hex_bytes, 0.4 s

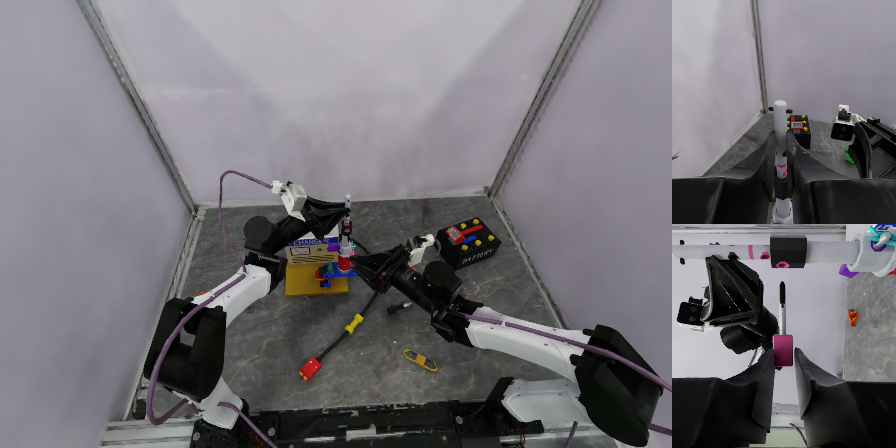R 41 609 414, -73 -2 68, -1 100 2, 19. L 8 530 511, 85 -35 39, 42 2 -91, 12. Camera 893, -1 76 66, 100 2 0

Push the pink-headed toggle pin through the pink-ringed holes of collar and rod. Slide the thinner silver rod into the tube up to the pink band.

800800800800800800FFF78A7FA7D9800800800FFF
